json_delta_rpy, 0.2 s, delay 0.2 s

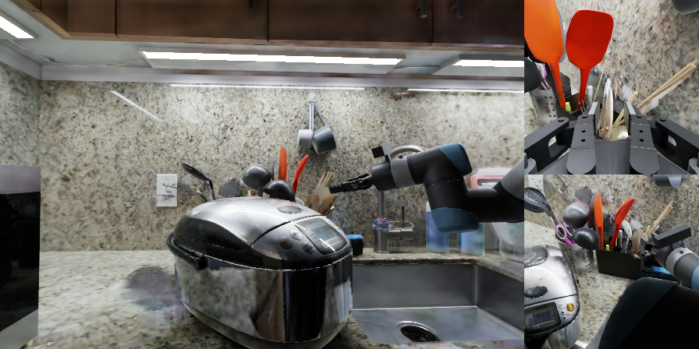R 708 -453 221, 96 -14 -26, -11 -98 14, 29. Camera 516 296 253, 52 -86 1, -86 -52 0

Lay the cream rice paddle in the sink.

{"arm": {"position": {"x": 5.4, "y": -0.3, "z": -1.5}, "grip": 0.31}}
